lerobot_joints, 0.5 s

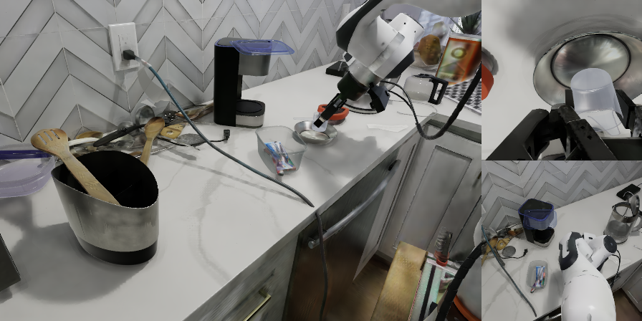R joints -20 4 -25 -129 47 142 -87, 467 -367 58, 48 9 -87, -14 99 3, 45. Camera 158 514 455, 48 -71 -52, -81 -58 5
{"j1.pos": -19.7, "j2.pos": 4.0, "j3.pos": -24.5, "j4.pos": -129.1, "j5.pos": 46.7, "j6.pos": 142.1, "j7.pos": -87.2, "grip.pos": 52}

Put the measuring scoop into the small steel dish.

{"j1.pos": -19.3, "j2.pos": 5.8, "j3.pos": -23.9, "j4.pos": -130.6, "j5.pos": 52.0, "j6.pos": 145.8, "j7.pos": -92.2, "grip.pos": 6}
